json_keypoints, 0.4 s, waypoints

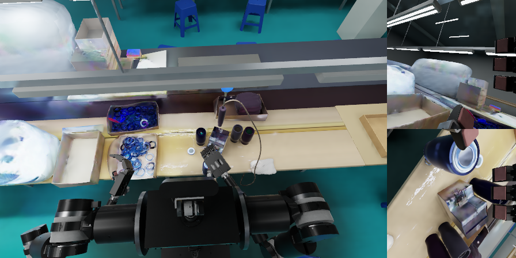R 385 -131 214, 26 78 -57, 95 -30 2, 76, tips -28 90 162, -11 169 193, -15 193 169, -13 212 140. L 365 481 271, 81 1 -59, -59 -2 -81, 83, tips -27 -96 160, -5 -182 188, -12 -206 164, -11 -223 134. Camera -98 -11 1467, 51 -2 -86, -6 -100 -1
{"right": {"points": [354.0, -224.7, 282.7, 338.8, -116.9, 212.9, 430.5, -145.6, 214.8], "thumb": [-28.1, 90.1, 162.3], "index": [-10.7, 169.0, 193.2], "middle": [-14.7, 193.2, 169.4], "ring": [-13.5, 211.8, 140.4]}, "left": {"points": [267.7, 479.7, 341.4, 334.4, 480.4, 229.2, 394.8, 482.1, 312.0], "thumb": [-27.1, -96.0, 159.8], "index": [-5.3, -181.9, 188.5], "middle": [-11.7, -205.7, 164.2], "ring": [-11.4, -223.1, 134.0]}}

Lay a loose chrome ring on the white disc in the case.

{"right": {"points": [340.0, -246.9, 299.0, 325.3, -139.1, 229.4, 416.5, -167.9, 231.1], "thumb": [-28.2, 90.2, 162.0], "index": [-10.5, 169.5, 193.6], "ring": [-13.6, 211.8, 140.3]}, "left": {"points": [267.7, 479.8, 341.5, 334.6, 480.4, 229.6, 394.5, 482.1, 311.8], "thumb": [-27.9, -95.6, 160.1], "index": [-5.5, -181.7, 188.3], "middle": [-11.8, -205.7, 164.2], "ring": [-11.5, -223.0, 133.9]}}
